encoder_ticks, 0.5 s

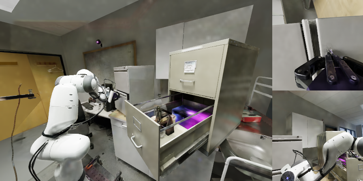R joints 27 19 7 -103 -88 124 32, 705 266 296, 83 -42 -37, -28 26 -92, 0. Camera -86 -495 639, 81 54 -24, 54 -84 -5
2358,2268,2127,870,1050,3463,2413,0

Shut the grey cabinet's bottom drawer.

2336,2323,2111,937,1003,3521,2357,0
